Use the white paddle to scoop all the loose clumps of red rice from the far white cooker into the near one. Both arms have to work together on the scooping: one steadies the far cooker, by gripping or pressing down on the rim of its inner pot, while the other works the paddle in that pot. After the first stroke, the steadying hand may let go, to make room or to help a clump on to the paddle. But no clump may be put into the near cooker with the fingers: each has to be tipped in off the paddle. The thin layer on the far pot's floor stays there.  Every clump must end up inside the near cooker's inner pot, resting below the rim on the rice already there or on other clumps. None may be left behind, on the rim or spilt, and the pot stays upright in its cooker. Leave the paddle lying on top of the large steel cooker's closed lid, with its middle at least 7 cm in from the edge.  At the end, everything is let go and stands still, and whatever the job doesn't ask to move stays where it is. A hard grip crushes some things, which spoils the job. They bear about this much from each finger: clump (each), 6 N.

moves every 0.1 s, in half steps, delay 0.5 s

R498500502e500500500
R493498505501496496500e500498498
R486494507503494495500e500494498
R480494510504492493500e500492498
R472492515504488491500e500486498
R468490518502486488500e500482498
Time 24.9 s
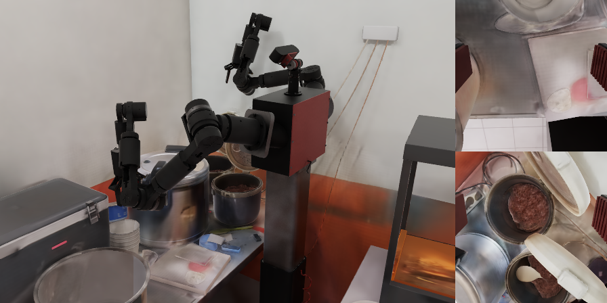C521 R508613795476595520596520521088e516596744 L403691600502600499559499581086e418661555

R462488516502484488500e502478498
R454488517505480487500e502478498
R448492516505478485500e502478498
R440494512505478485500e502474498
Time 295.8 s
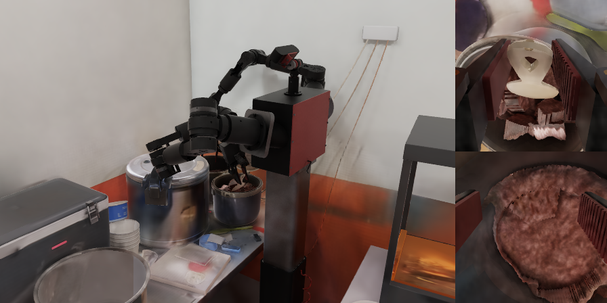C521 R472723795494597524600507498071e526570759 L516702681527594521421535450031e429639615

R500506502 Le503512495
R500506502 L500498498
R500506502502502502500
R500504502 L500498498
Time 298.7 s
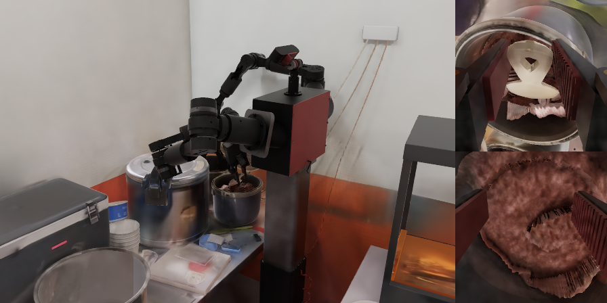C521 R476731788496599514600506492063e527574764 L514701683516593532417531454031e432640616

R512522480491500496500 L494510519515502515490
R509516486492500498500 L495506513512500513490
R504514493 L491506514510500510490
R500514498 L488508520509502508490e502512492
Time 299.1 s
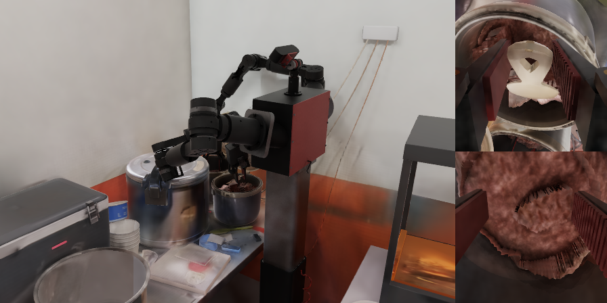C521 R478732783498600506600503491063e528576768 L513702686509591540414527456031e434641617

R500516500 L483508523509500506490e500514490
R500516500 L483508523509500506490
R500516498 L483508523509500508490
R500516498 L483508523509500508490
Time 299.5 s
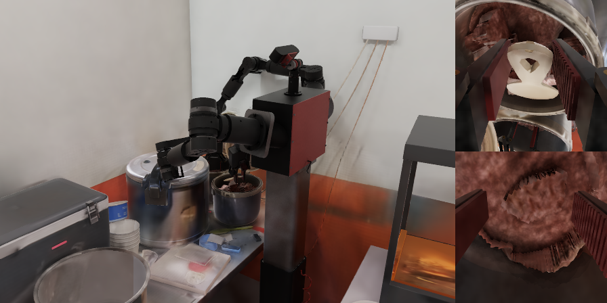C521 R480736780499600500600501491063e529579771 L511704689500588548412523459031e437642618

R500512498 L488506518507500506490
R500510500 L486506518507500506490
R500510500 L485506521507500506490
R500510500 L483508523507500506490
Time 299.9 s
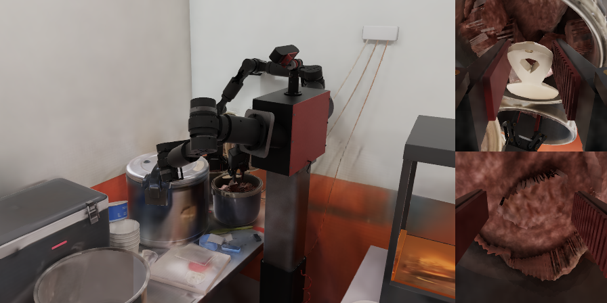C521 R481739780499600499600501490063e528581772 L509705694497584554410521462031e437643617

R500510498 L483508523507500506490e500514490
R500510498 L481508523507498506490e502516488
R500510500 L483508521507498504490
R500510500 L483508521507500506490
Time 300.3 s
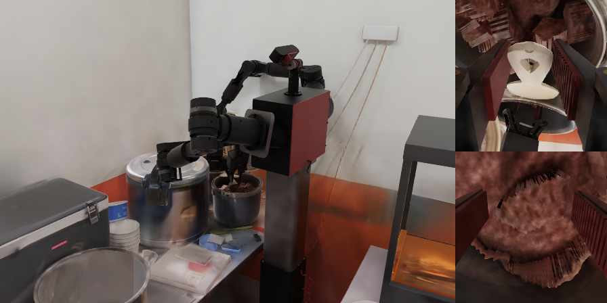C521 R481741780499600499600501490063e528584772 L506706698493581558409519463031e437643617

R500510500 L486506519507500506490
R500508498 L486506518507500506490
R500506498 L486506518505500503490
R500506498 L488506516505500503490
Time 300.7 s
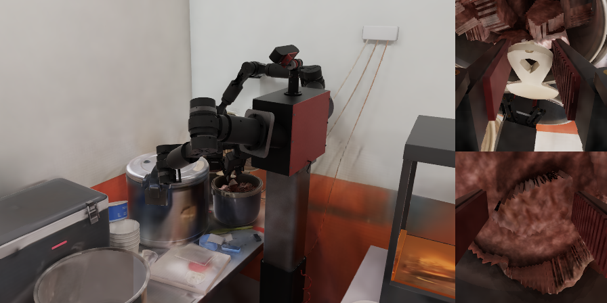C521 R481743780499600499600501490063e528585772 L502708703490577563408517464031e437645616

R500506500 L489504514505500503490
R500506500 L489504512504500503490
R500506500 L490502510504498503490
R500506500 L492502511
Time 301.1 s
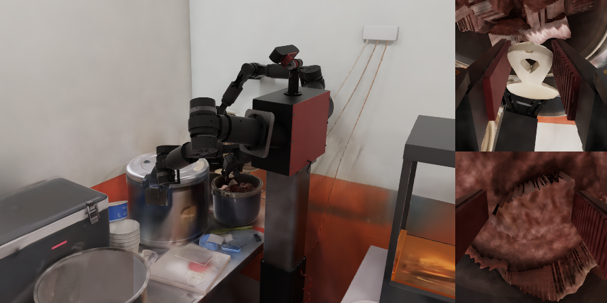C521 R481745780499600499600501490063e527587772 L499709707487574566408516465031e437645615

L494502509504500503490
R500504498 L494502509e504510493
L496502507502500502490
R500502500 L494502507
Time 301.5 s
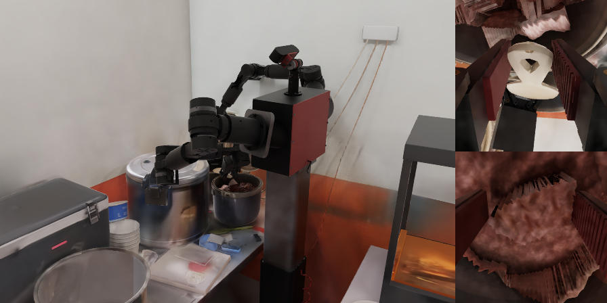C521 R481746780499600499600501490063e527588771 L497710710486571568408515465031e436645615

R498502500 L494502507502500502490
R500502500 L497502505
R500502498 L497500505504500501490
R500502498 L497500505
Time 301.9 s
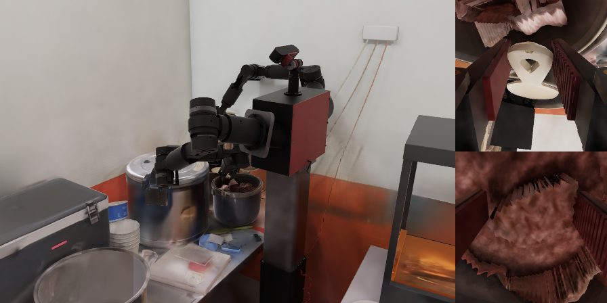C521 R481747780499600499600501490063e527588771 L495711711484570570407514465031e436646614

R500502500 L495502503
R500504500 L497500504
L497500504502500502490
L497500504
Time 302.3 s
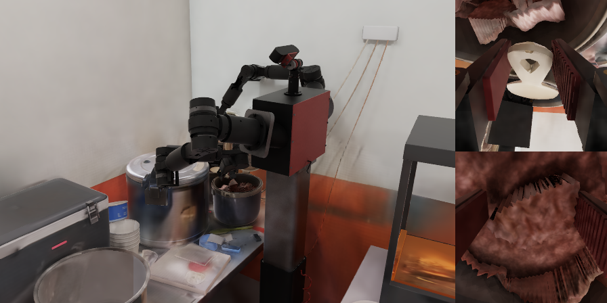C521 R481747780499600499600501490063e527589771 L494711713483569571407513465031e436646614

L497502504
R500502500 L497500505
L497500504502500500490
R500502500 L497502504
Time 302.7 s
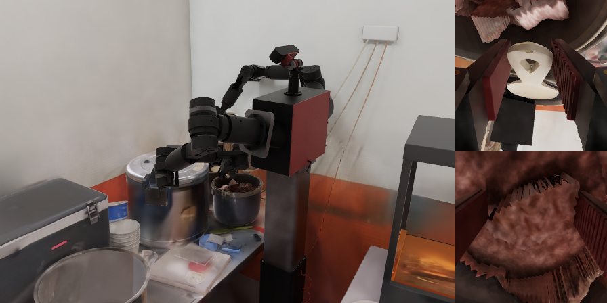C521 R481748780499600499600501490063e527589771 L495711714484568571407514466031e436647614

R500502500 L497502504502500502490
L497500504
hold
hold
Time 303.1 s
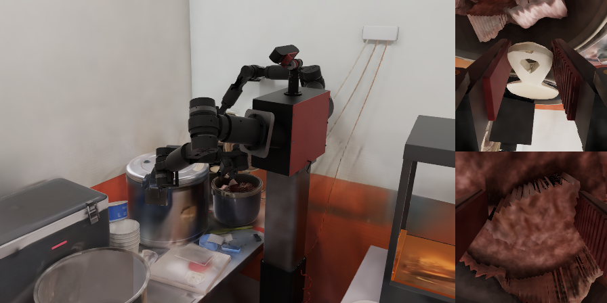C521 R481748780499600499600501490063e527589771 L494712714483567572407513466031e436647614

hold
hold
R500502502500500500485
R500502500500500500485
